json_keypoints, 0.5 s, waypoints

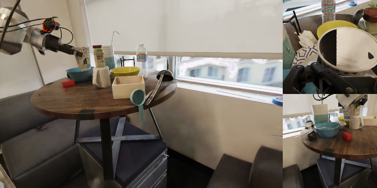R 531 114 168, 69 -58 -43, -65 -76 -1, 78. Camera 71 -588 231, 75 55 -36, 57 -82 -5
{"arm": {"points": [448.3, 183.7, 219.5, 562.9, 151.4, 168.2, 499.4, 76.8, 166.9]}}

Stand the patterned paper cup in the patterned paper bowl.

{"arm": {"points": [564.3, 185.3, 198.6, 676.5, 150.4, 143.7, 610.8, 77.3, 143.7]}}
